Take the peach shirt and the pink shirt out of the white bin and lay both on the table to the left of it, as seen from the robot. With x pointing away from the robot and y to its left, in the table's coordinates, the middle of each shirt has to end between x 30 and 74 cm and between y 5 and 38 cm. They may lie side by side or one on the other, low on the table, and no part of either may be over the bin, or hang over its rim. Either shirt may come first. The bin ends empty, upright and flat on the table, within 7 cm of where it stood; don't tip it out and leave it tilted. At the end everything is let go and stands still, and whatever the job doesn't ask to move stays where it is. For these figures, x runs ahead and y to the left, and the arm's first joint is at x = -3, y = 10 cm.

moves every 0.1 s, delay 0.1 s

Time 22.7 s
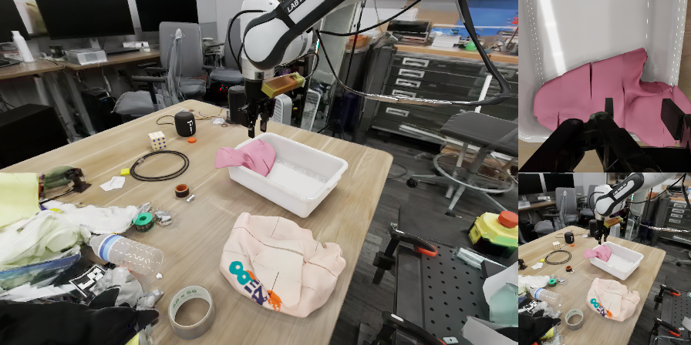C536 R497588432499600502434501425047e582477358

R490504518498494499500
R491503513497495499500
R492503511497495499500
R493502510497496500500
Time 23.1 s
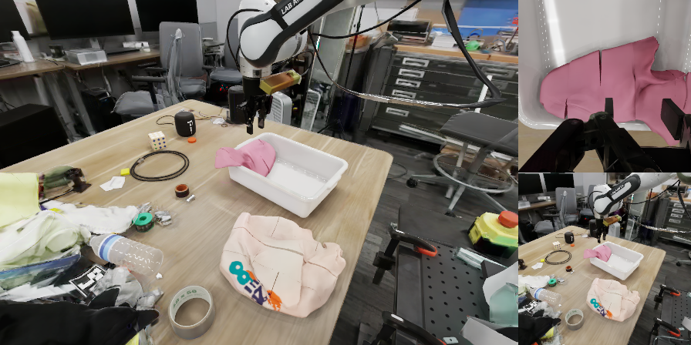C536 R496588437500600502436501423047e580481361

R493503509497496500500
R494503508497496500500
R494503506497495499500
R494503503497496499500
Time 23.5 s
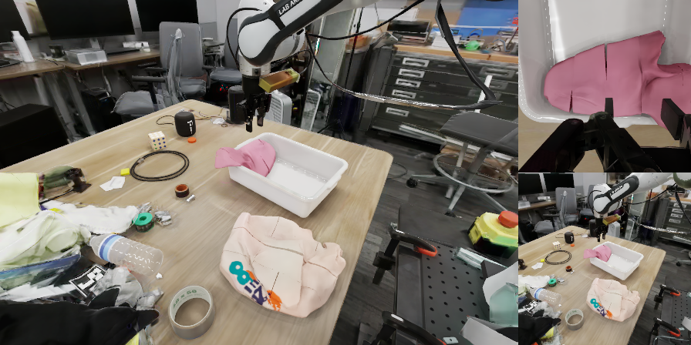C536 R495588440500600502437501422047e580484363

R494503500498496500500
R495502498498497500500
R496502497498497500500
R496502497498497500500
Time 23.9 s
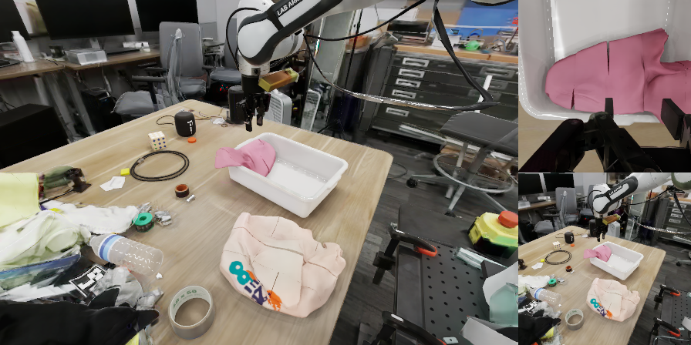C536 R495588441500600502437501422047e579485363

R496502497498497500500
R496502496498497500500
R496502496
R496501496
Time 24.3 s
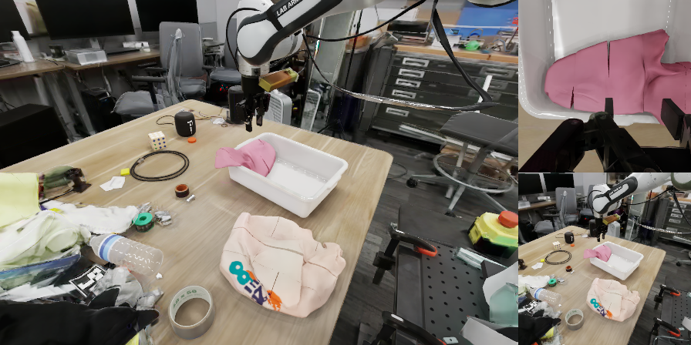C536 R494589441500600501439501421047e579486364

R497500497
R498499498
hold
hold
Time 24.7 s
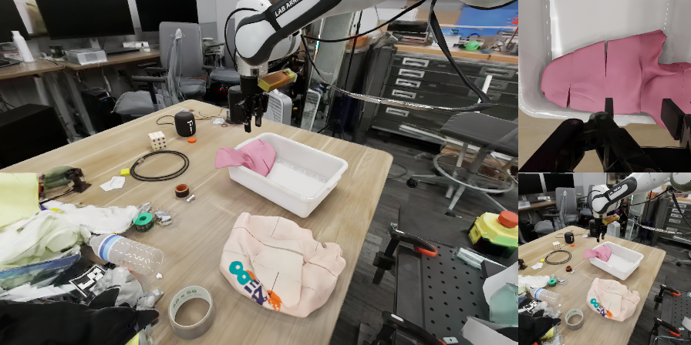C536 R494589441500600501440500420047e578486364

hold
hold
hold
hold
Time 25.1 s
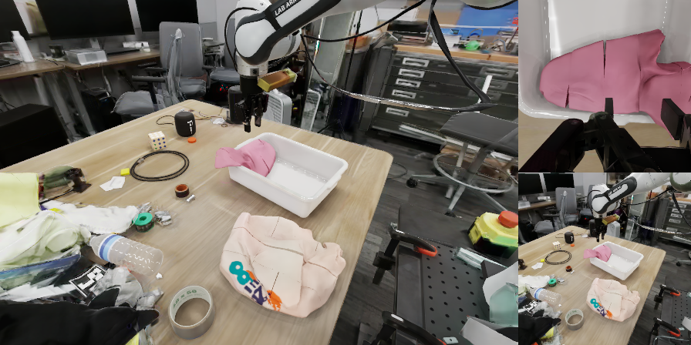C536 R493589440500600500440500420047e578487364

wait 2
R501510501
R502521501
R502535502
R502546504
R501544506
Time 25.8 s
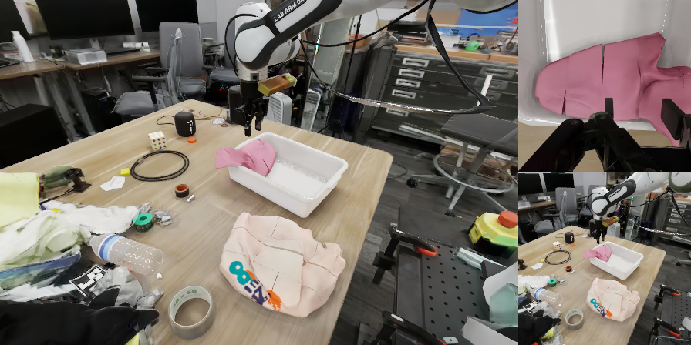C536 R494595439500600498439499420047e578489365

R500543506
R499540506
R499538507
R498538507503499500500
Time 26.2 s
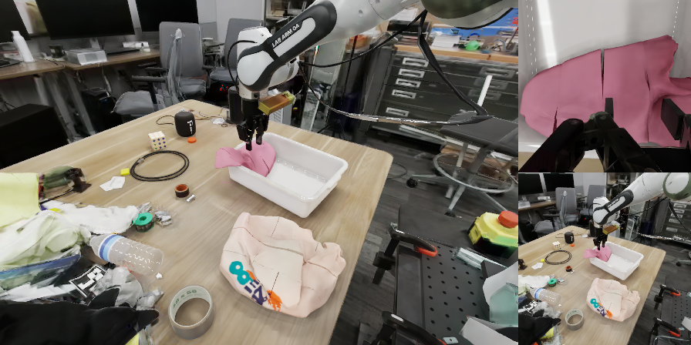C536 R495608439500600497439498421047e576495367

R498527508503498500500
R497525508503498500500
R497522509504499500500
R497521508504499500500
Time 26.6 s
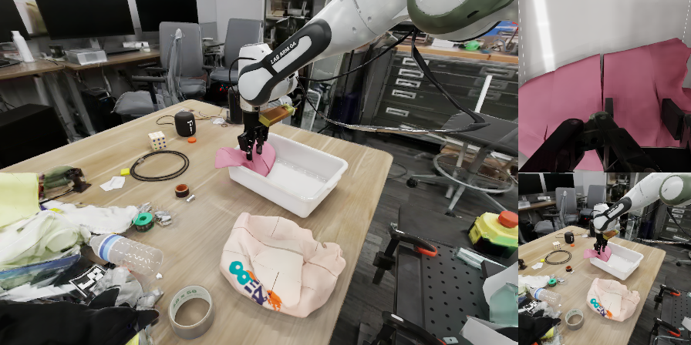C536 R495616439500600496439497420047e575499369

R497518508504499500500
R497516508504499500500
R497513508504499500500
R497512508505499500500
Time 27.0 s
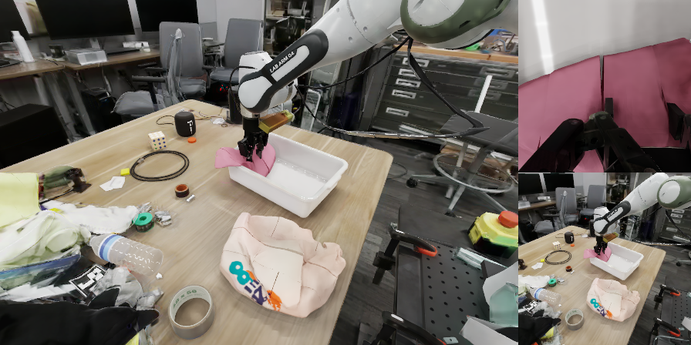C536 R495621439500600496439496421047e574502370

R497512508505499500500
R498512508504499499500
R498513507504499499500
R498510508504499499500
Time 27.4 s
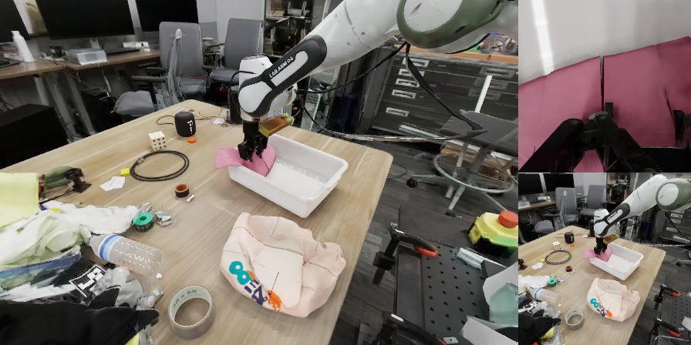C536 R495624439499600496439496421047e574504370

R498507507504499499460
R498505507504499499460
R498503507504499499460
R499503507504499499461
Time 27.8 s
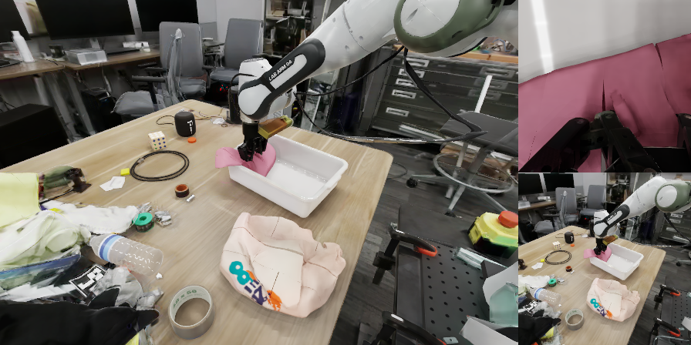C536 R494625439499600496439496421038e573505370

R499503506504499499461
R499503506504499500461
R500503504503500500490
R500503503
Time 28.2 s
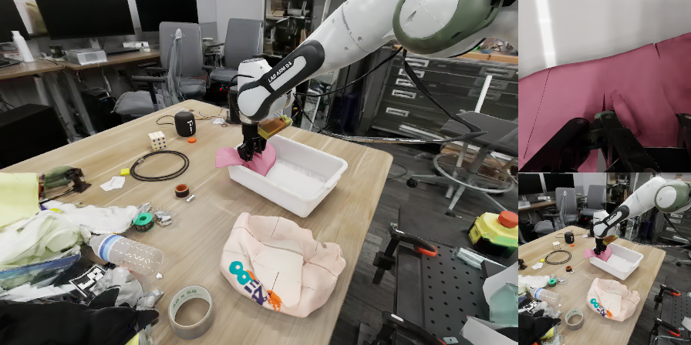C536 R494625441500600499441499419038e573505370

R501502501
R501502500
R501502500
R501502499
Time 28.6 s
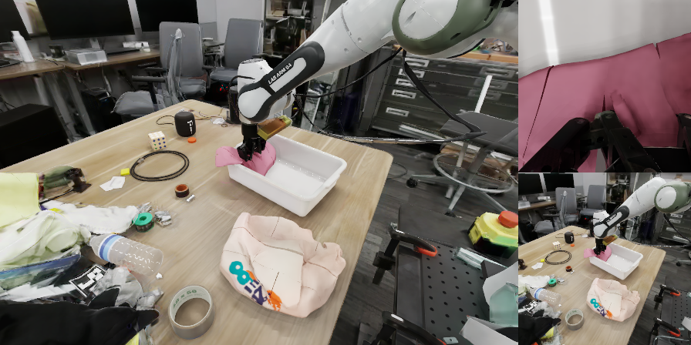C536 R494625441500600500440500420038e573505370

R501502499
R502502499
R501502499
R501502499
R501501499
R501501499
R501491499
R501480499
R502459499
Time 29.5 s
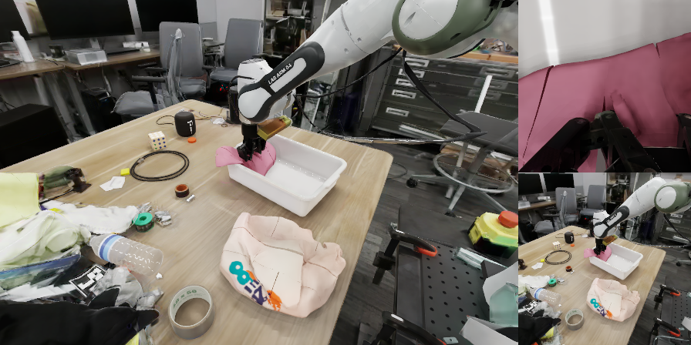C536 R494625441500600500440500420038e573505370

R502438498
R502419497
R505430493
R506427489497499499490
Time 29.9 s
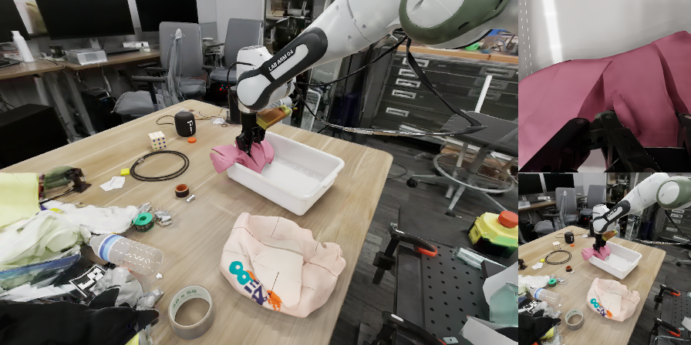C536 R493611445499600503440502420038e574499368

R506427483496499499490
R505421481496499499490
R503415478495499500490
R504433478495499500490
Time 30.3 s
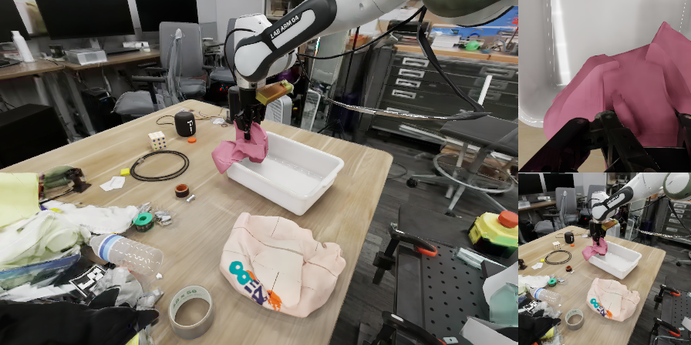C536 R492593445500600504440503420038e576491365

R504432477495500500490
R502433474495500500490
R500428471495500500490
R498431471495500501490
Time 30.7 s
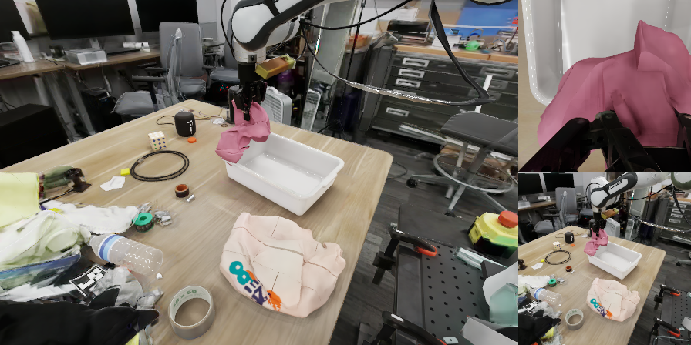C536 R492576442501600504440504420038e579483361

R497437473495500501490
R498455477495500501490
R499472481495499501490
R500483484495499501490
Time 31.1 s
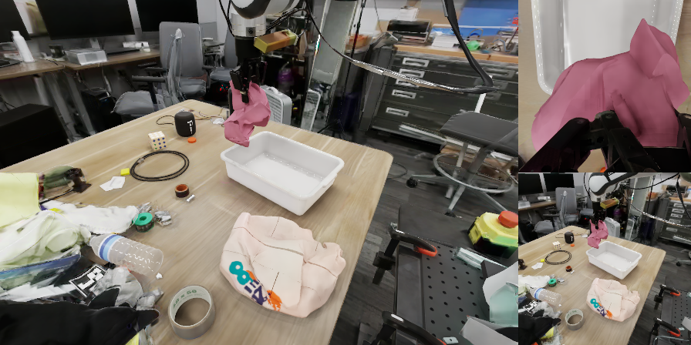C536 R491563439501600505440504420038e580479358

R500488485494499501490
R500489485494499501490
R500489486495499501490
R499488489496499501490
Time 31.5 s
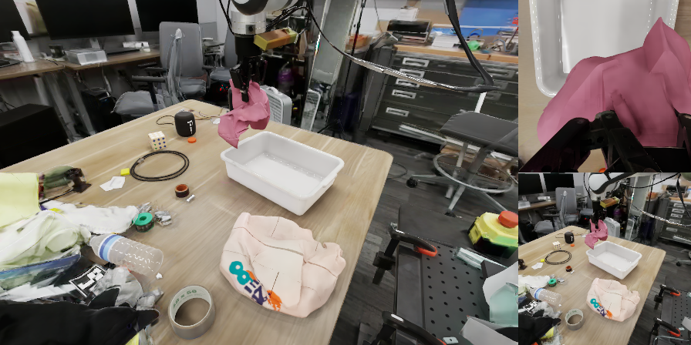C536 R491563437501600502439502421038e580478358

R500489493497499501490
R501492496
R502497499
hold
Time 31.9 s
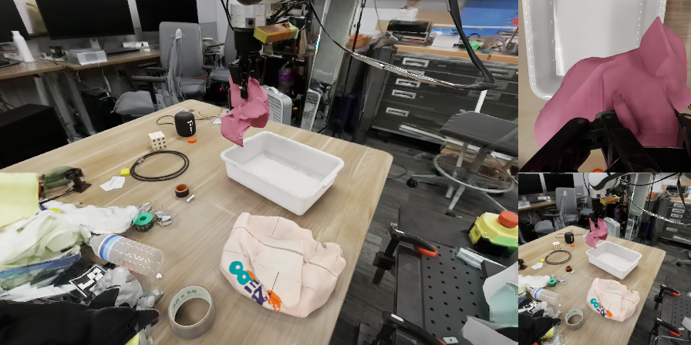C536 R491559435500600500440500420038e581477357

R501503501
R500503500
R499503500
R499503499
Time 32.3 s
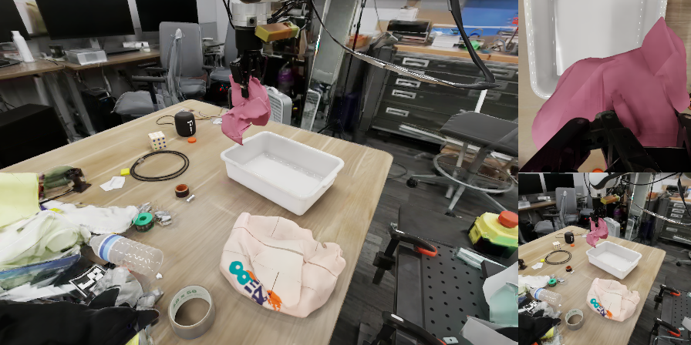C536 R491559436500600499440499420038e581477358

R500503500
R500503500
R500502501
hold
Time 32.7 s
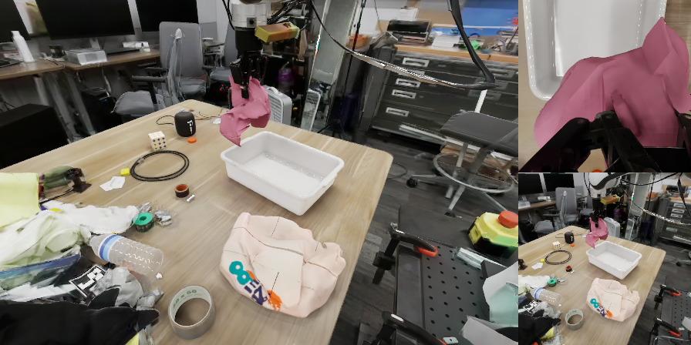C536 R492560435500600499440499420038e581477358

hold
hold
hold
hold
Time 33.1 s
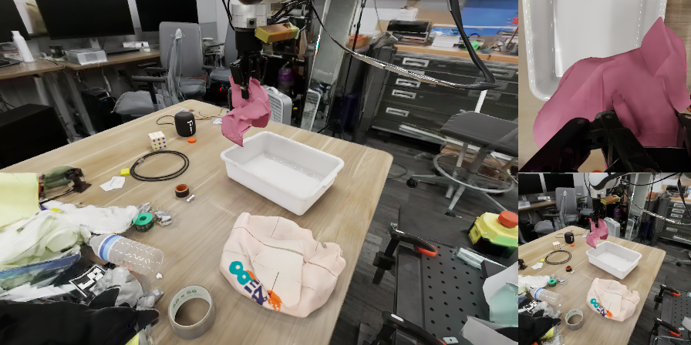C536 R492560435500600499440499420038e581477358

hold
hold
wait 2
R496500491501497500490
R493500480501495500490
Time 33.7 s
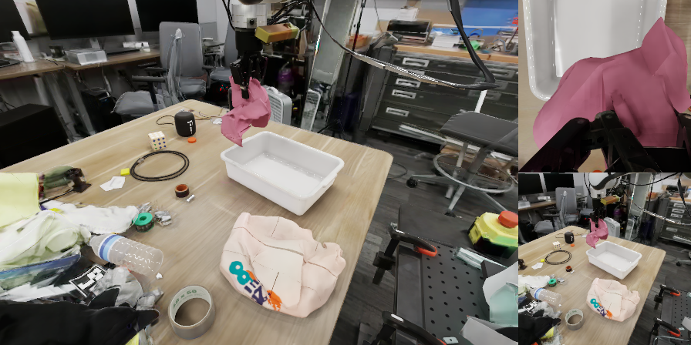C536 R491560435500600499440499420038e581477357

R490500465501492500490
R490499455501490499490
R493496451501489499490
R496494449502488498490
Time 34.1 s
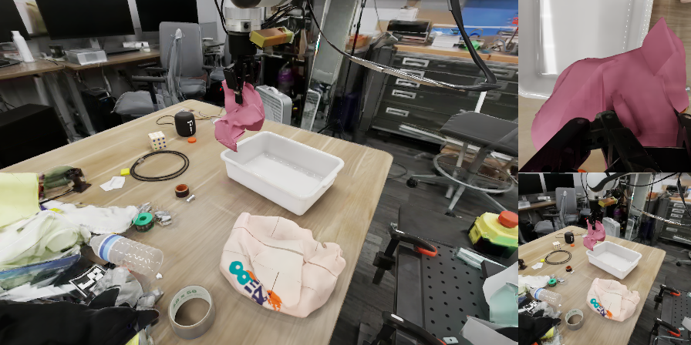C536 R486562426498600498446497416038e581475355

R498494449502488498490
R500494449502488498490
R503495464502491498490
R503495465503491499490
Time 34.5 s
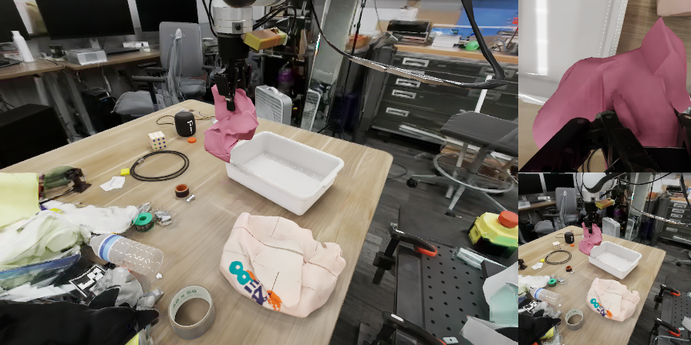C536 R482561411499600497455497411038e582470350

R502496463503490499490
R500496457503489499490
R502496466503491499490
R501498465503490499490
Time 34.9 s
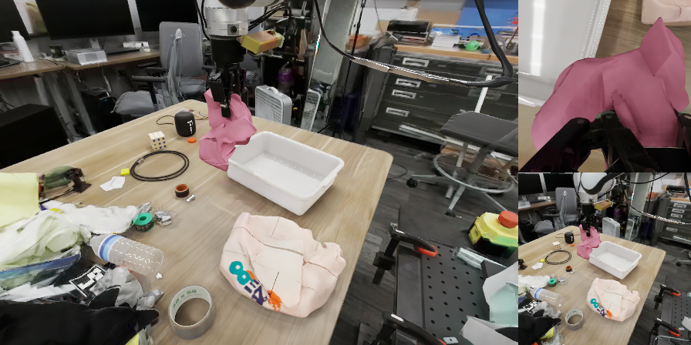C536 R479561400499600497463497407038e583467346

R501501464503489499490
R499503459503487499490
R498510457503487499490
R498516458504486499490
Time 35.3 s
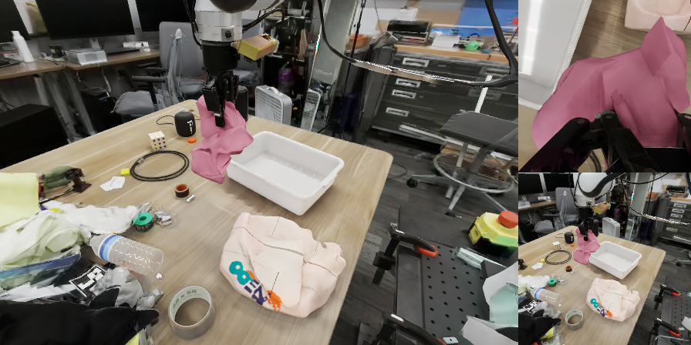C536 R477563389499600496472496404038e583465343

R499521461504486499490
R501529469504490499490
R502535476503493499490
R502539482503496499490
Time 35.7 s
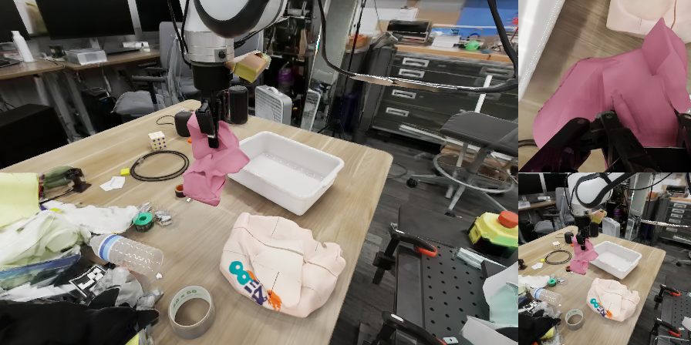C536 R475571377499600497482497402038e581465341

R502544490503498499490
R501547495503499499490
R500549499503500499490
R500535502503500499490
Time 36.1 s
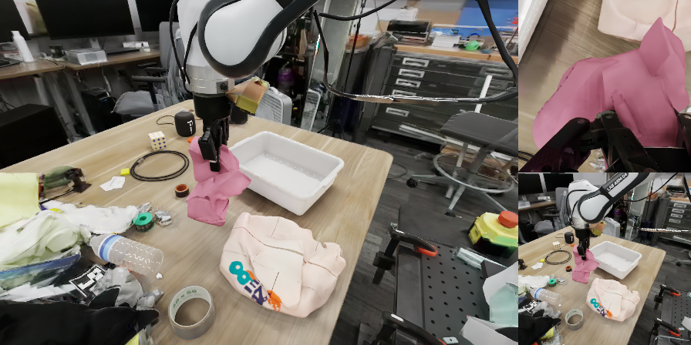C536 R475585373499600497484497401038e579468342

R499535503503501499490
R499537503503501500490
R499542503503501500490
R500548503503500499490
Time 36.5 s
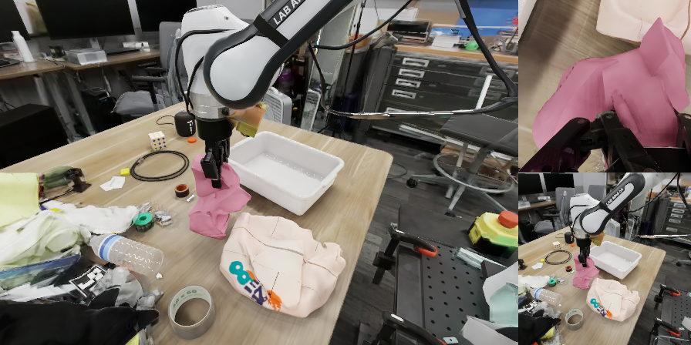C536 R475596373499600497484497401038e575473345

R500550503503500499490
R499545503503500499490
R498540503503500499490
R497533504503500499490
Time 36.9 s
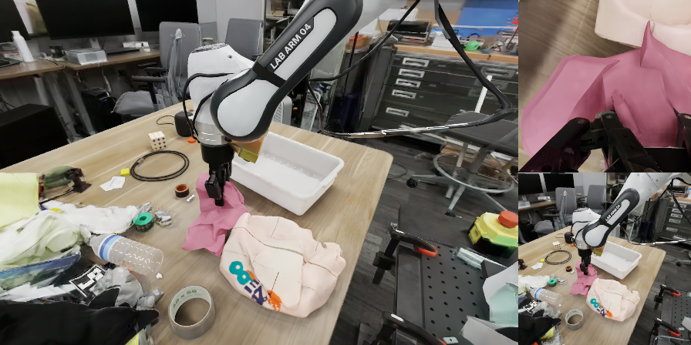C536 R476610373500600497484497401038e571478347

R496526505504500500490
R495520505504500500490
R495517505504500500490
R496515504503500499490
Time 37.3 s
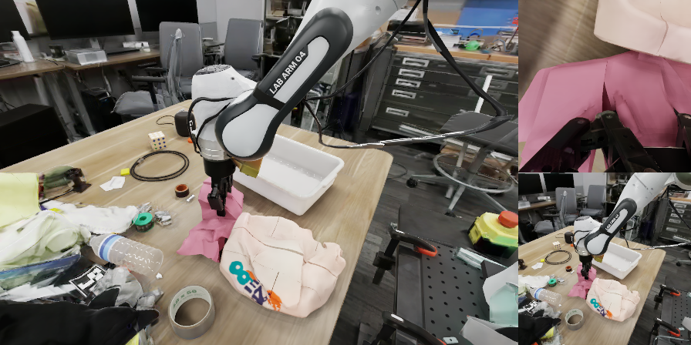C536 R476616374499600498484498401037e569482349

R496516502
R496518501
R496517502
R496516503
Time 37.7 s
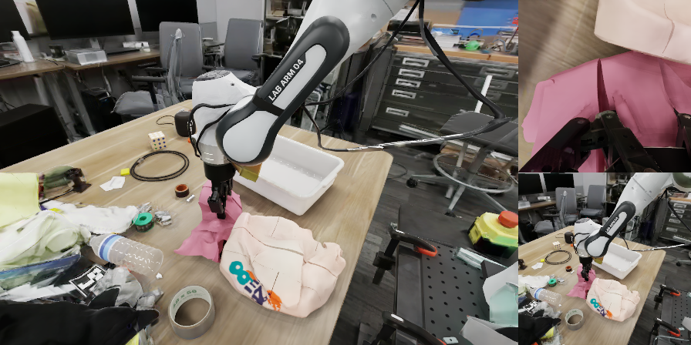C536 R476619373499600498484497401037e568483349

R497518503
R497517503502500499518
R497517503502500499518
R497517502502500499518
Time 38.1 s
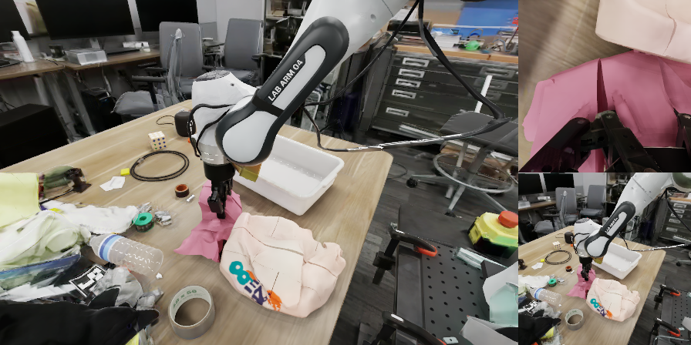C536 R476619374499600498484497401043e567484349

R496515502502500499513
R496510503
R496505503
R496500503
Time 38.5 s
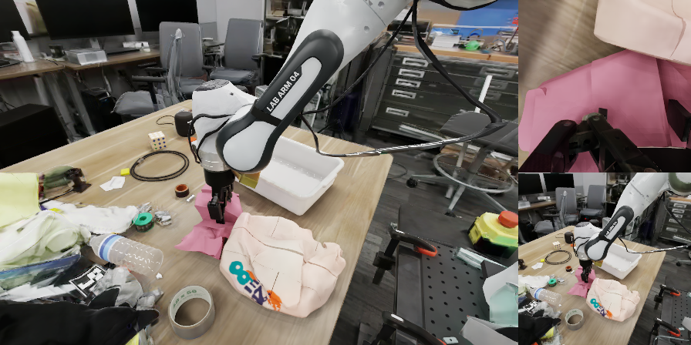C536 R476624373500600498484498401056e566486350

R498497502
R500497502
R502498501
R503499500
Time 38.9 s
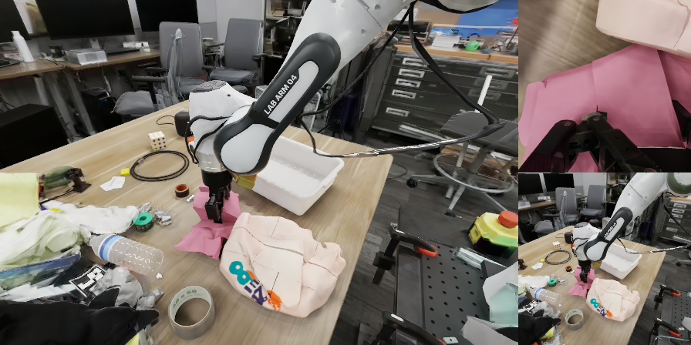C536 R475623374500600499484499401056e565487349

R503499499
R503499499
R503499499
R503499499
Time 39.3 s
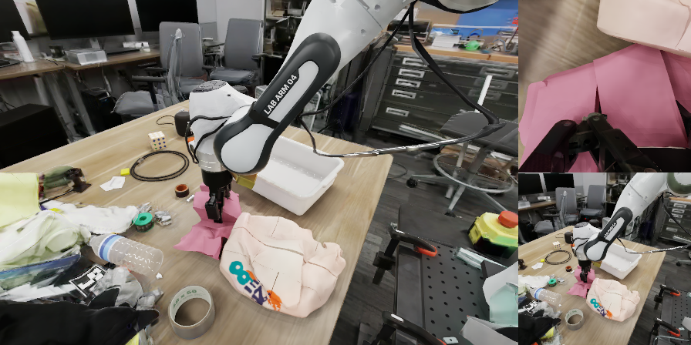C536 R475623374500600500484499401056e565487349

R503499499
R503499499
R503499499
R502498499
R502498499
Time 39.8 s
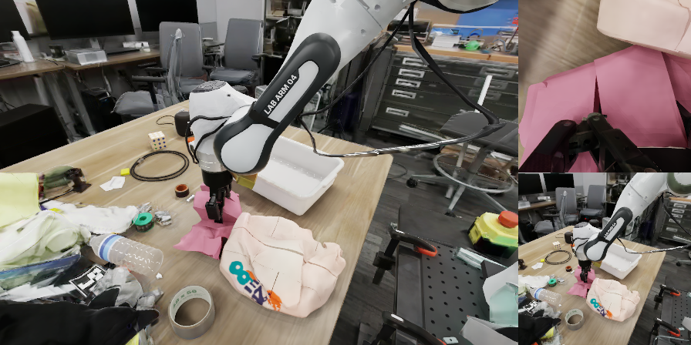C536 R475623374500600499484499401056e565486349

R502498499
R501498499
R501498499
R501498499
R501498499
hold
R501487499
R501475500
R500453500
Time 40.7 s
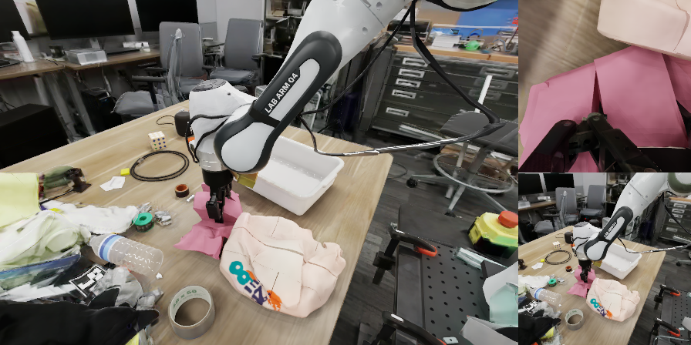C536 R475621374500600500484500401056e566484349

R501435499
R502422498
R503416496
R504417495
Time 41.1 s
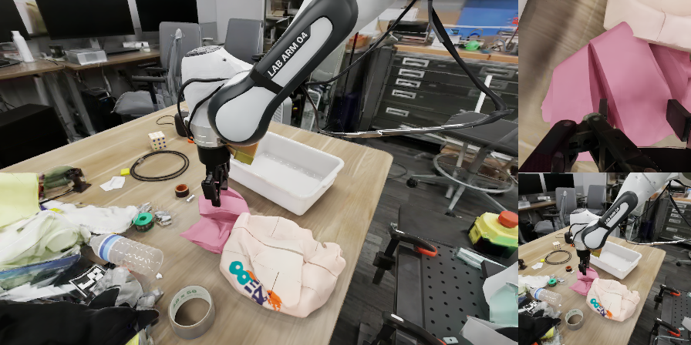C536 R474601375501600502483502401056e572476345

R503419494
R503434495497499501500
R501446495497499501500
R500469496497499502500
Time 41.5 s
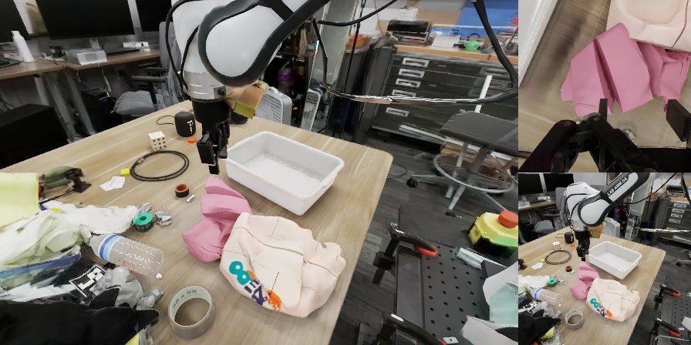C536 R476578375501600503482503402056e579467340

R497486496496499502500
R496498496496498502500
R496504496496498501500
R496504497496498502500
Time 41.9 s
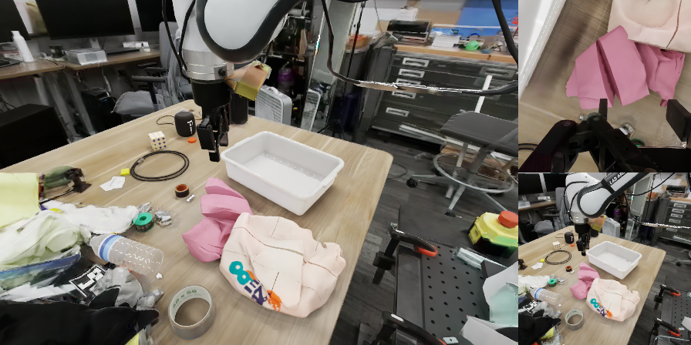C536 R477574375502600503483504402056e581464338

R494503497496499502500
R494502498496499502500
R494502499
R494502500
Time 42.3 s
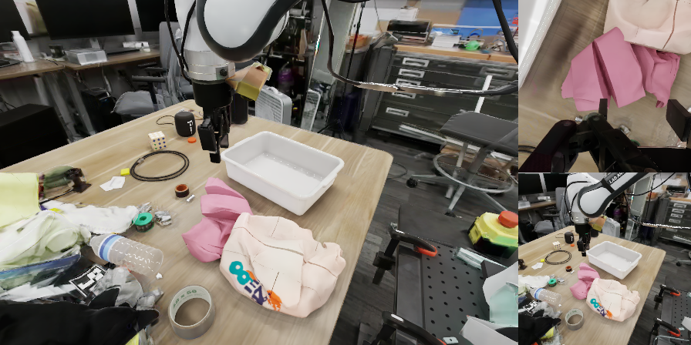C536 R477575374501600500484500401056e582464339

R494502501
R494501501
R494500501
R496500501
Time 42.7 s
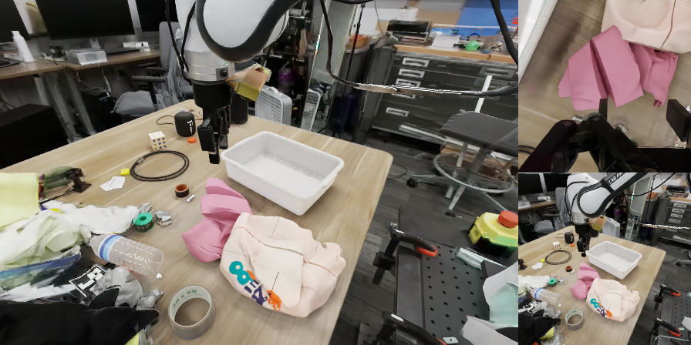C536 R476575374500600499484499401056e581465339

R497500501
R499500501
hold
hold
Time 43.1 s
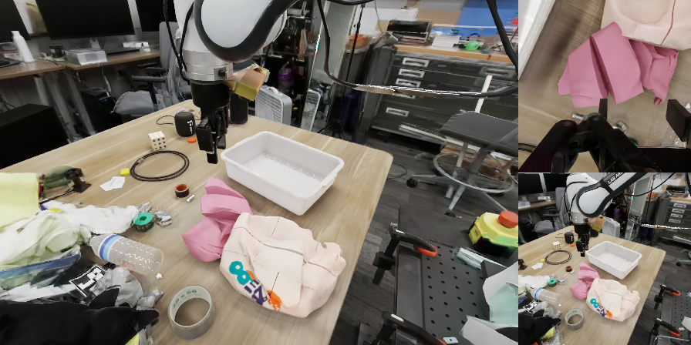C536 R475575374500600499484499401056e581465340

hold
hold
hold
hold
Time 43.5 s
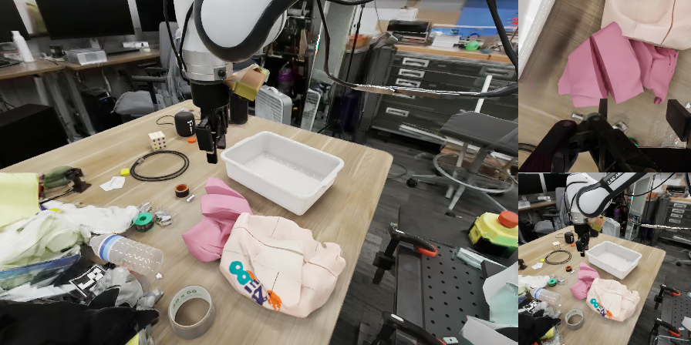C536 R475575374500600499484499401056e581465340

hold
hold
hold
hold
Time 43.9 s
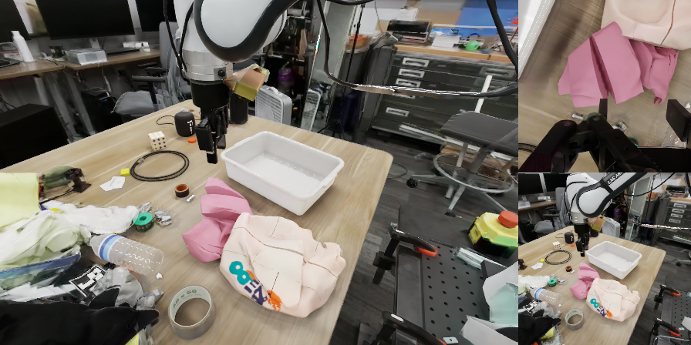C536 R475575374500600499484499401056e581465340

hold
hold
hold
hold
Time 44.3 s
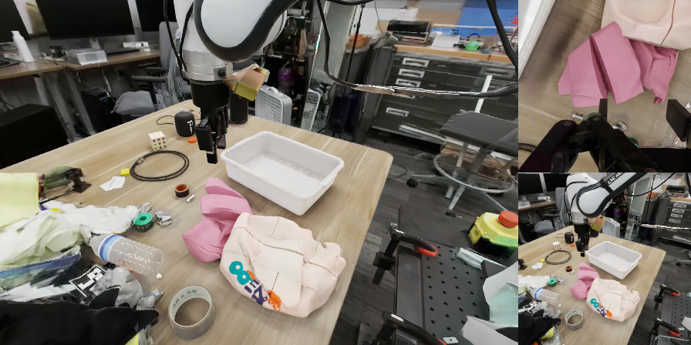C536 R475575374500600499484499401056e581465340

done
